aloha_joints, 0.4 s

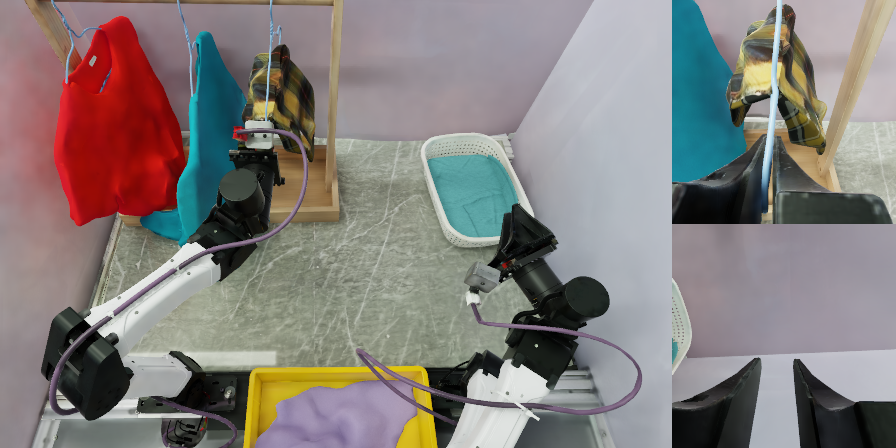R joints -36 23 37 -5 -62 -81, 223 -305 374, 90 43 8, -7 -4 100, 29. L joints -37 74 59 21 -35 4, 388 133 369, 99 -4 10, -4 -100 0, 4. Camera -173 29 974, 53 -4 -85, -2 -100 4
[-0.654, 1.289, 1.033, 0.374, -0.607, 0.066, 0.05, -0.634, 0.393, 0.640, -0.094, -1.074, -1.420, 0.34]

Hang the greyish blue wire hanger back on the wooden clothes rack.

[-0.650, 1.296, 1.106, 0.307, -0.613, 0.072, 0.00, -0.634, 0.393, 0.640, -0.094, -1.074, -1.420, 0.34]
